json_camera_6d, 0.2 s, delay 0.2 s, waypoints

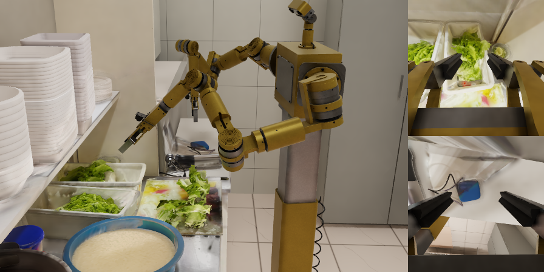R -48 -84 2424, 1 94 34, -10 -33 94, 91. L -290 35 1721, -68 61 40, 16 -41 90, 55. Camera 842, 0 -94 -34
{"right": {"position": [-0.048, -0.084, 2.424], "rotation": [-0.995, 0.047, -0.089, -0.099, -0.332, 0.938], "gripper": 0.091}, "left": {"position": [-0.290, 0.035, 1.721], "rotation": [-0.716, -0.673, -0.184, 0.156, -0.411, 0.898], "gripper": 0.055}}

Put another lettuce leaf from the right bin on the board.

{"right": {"position": [-0.048, -0.084, 2.424], "rotation": [-0.995, 0.046, -0.088, -0.098, -0.333, 0.938], "gripper": 0.091}, "left": {"position": [-0.311, 0.047, 1.729], "rotation": [-0.718, -0.673, -0.177, 0.156, -0.404, 0.901], "gripper": 0.056}}
